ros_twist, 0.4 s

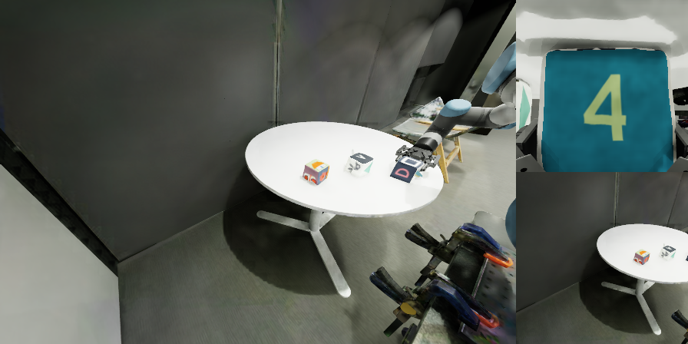R 425 -420 56, 0 93 -36, -100 -1 -1, 85. Camera 289 487 489, 68 -47 -56, -59 -80 -4

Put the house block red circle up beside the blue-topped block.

twist: {linear: {x: 0.002, y: -0.102, z: 0.042}, angular: {x: 0.00, y: 0.00, z: 0.00}}
gripper: {position: 0.085}
